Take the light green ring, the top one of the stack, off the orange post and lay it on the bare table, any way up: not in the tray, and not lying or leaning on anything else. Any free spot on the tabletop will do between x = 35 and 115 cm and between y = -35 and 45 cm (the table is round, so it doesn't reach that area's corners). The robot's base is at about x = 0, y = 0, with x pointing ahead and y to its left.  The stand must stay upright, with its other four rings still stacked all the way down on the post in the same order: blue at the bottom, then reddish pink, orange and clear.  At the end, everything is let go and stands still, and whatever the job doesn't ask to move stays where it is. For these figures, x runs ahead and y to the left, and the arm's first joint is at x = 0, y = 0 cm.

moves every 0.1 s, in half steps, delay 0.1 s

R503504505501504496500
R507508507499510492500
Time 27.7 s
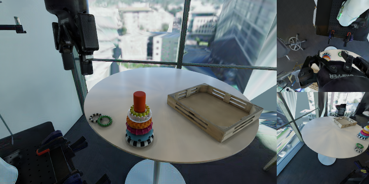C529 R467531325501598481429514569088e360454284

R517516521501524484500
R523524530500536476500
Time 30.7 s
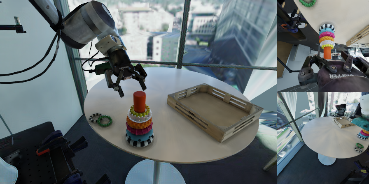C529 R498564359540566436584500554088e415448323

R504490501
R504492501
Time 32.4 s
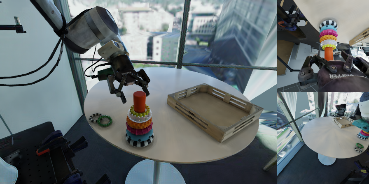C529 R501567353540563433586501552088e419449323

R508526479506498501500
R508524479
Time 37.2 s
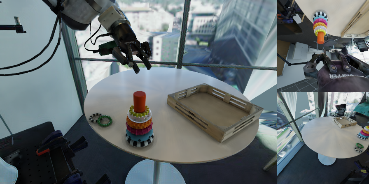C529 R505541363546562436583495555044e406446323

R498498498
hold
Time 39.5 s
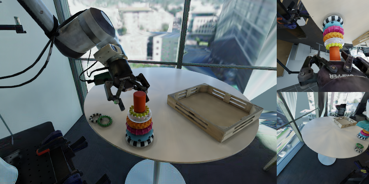C529 R500568345540564434585501553088e412447322

R513510506
R513510506
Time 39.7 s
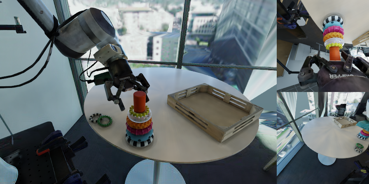C529 R500568346541564435585501553088e412447322

R511512506
R507510507
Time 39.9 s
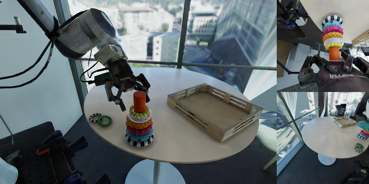C529 R501568345541563435584500553088e413447322

R505506507
R503500507
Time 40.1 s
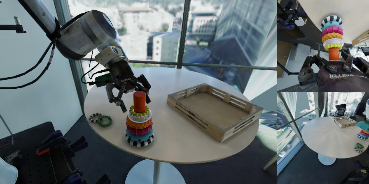C529 R501569346542564435585499553088e414447322

R501496504
R500494500
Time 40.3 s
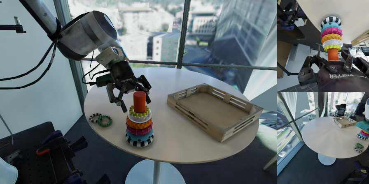C529 R502570346542564435584499553088e415448322

R498496498
R497496495
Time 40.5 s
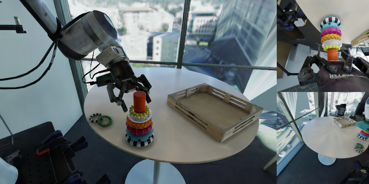C529 R502570347542564436584499554088e415448322

R497496495
R497496495
R497496495
R497496495
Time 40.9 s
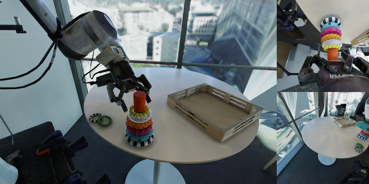C529 R502570347542564435584499554088e415448322

R498498498
hold
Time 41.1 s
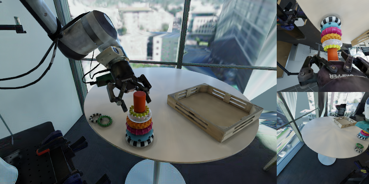C529 R502570347542564435585499553088e415448322

hold
R500502502
R499508506500502502500
R500512510
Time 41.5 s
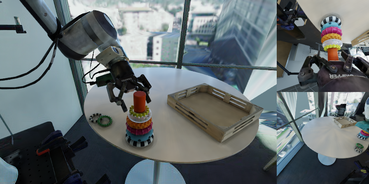C529 R502570346542563435585499553088e415448322

R502518514
R504518513
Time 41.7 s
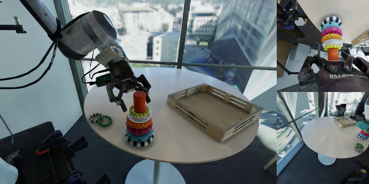C529 R501570347542563434585500553088e415448322

R506516511
R507512507
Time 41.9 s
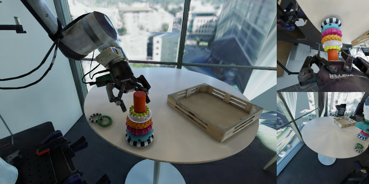C529 R501570347541563434585500553088e416448322

R507510507
R507508505
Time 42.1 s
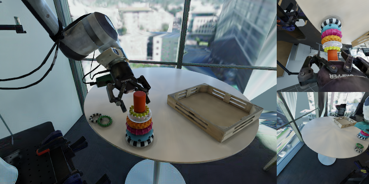C529 R501571347541563434585500553088e417448322

R507506505
R505506505
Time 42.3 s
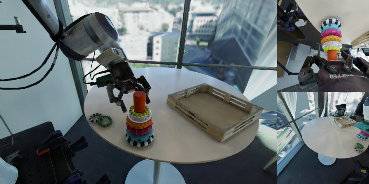C529 R501571348541563434585500553088e417448322

R503504505
R502504502
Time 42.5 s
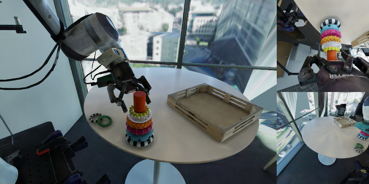C529 R502571348541564434585500553088e418449322

hold
hold
